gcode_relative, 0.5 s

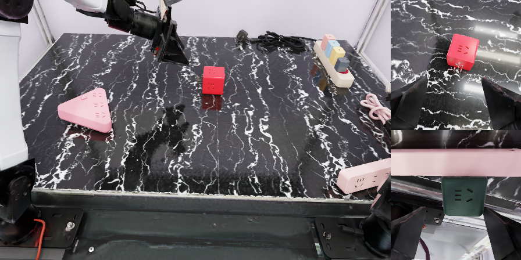R 97 -408 71, 7 7 -99, 29 -96 -5, 87. L 447 54 117, 20 -90 -39, -98 -22 2, 83. Camera -201 4 464, 71 1 -70, 3 -100 1

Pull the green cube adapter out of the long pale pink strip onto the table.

T1 G91 G1 X-0.5 Y0.4 Z-19.8 A-0.2 B-0.2 C0.0 S87.2
T2 G91 G1 X0.0 Y0.0 Z0.0 A0.0 B0.0 C0.0 S83.7
